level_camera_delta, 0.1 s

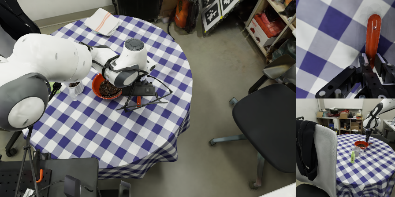R -44 908 492, 1 100 -3, -100 1 2, 17. Camera 931, 0 89 46, 100 0 0

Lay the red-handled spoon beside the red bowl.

R497508511503498502484
